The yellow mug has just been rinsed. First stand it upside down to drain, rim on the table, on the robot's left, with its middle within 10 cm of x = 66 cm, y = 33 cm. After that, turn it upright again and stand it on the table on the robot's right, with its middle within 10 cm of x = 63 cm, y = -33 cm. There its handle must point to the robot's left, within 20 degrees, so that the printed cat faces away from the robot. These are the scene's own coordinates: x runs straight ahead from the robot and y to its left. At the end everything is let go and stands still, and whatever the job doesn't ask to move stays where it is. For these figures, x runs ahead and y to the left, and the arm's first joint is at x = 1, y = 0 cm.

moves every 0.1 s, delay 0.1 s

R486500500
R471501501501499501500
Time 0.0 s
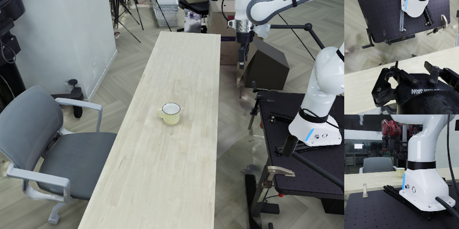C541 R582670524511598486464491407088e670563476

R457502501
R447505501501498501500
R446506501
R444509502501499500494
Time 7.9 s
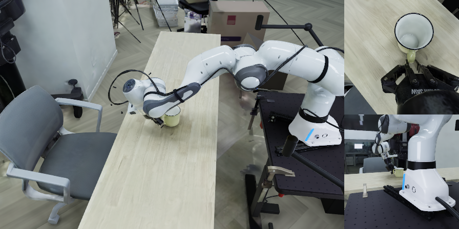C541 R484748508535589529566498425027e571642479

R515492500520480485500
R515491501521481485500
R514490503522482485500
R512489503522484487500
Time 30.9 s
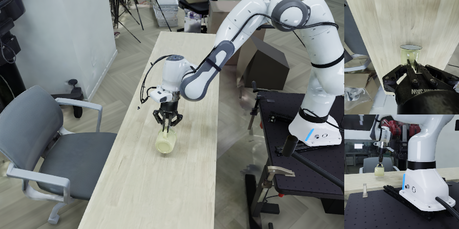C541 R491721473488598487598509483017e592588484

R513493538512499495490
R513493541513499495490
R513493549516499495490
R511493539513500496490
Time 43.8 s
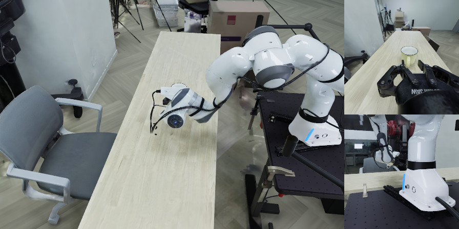C541 R504727543503535594600499497053e578616453

hold
hold
hold
hold
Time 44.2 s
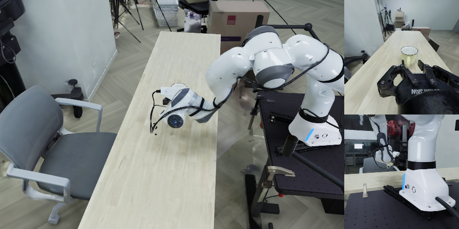C541 R504727543503535594600499497053e578616453

hold
hold
hold
hold
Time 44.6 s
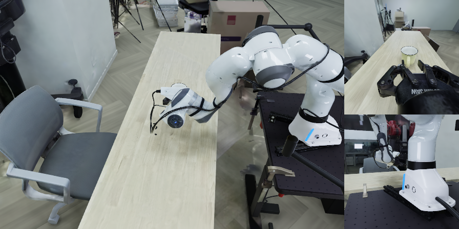C541 R504727543503535594600499497053e578616453

done
